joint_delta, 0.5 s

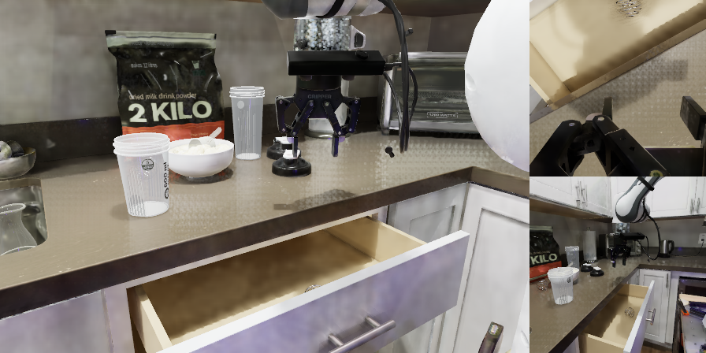R joints -15 -9 1 -145 -2 142 17, 456 -117 105, 7 -4 -100, 49 87 0, 66. Camera -47 286 268, 82 -49 -31, -51 -86 0

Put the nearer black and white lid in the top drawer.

R491644497669498464520499
